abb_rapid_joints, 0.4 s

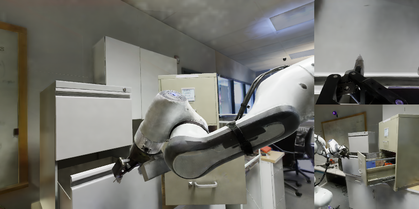R joints 9 -18 19 -129 -20 148 39, 545 263 311, 65 5 -76, -7 100 1, 79. Camera 46 514 542, 79 -62 4, -61 -79 -4
MoveAbsJ [9.0,-17.6,19.1,-129.3,-19.9,147.9,38.6], vmax, fine, tool0;
g_MoveTo 78.5;

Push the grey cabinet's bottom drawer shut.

MoveAbsJ [8.1,-14.8,18.8,-129.8,-21.8,152.8,37.7], vmax, fine, tool0;
g_MoveTo 78.7;
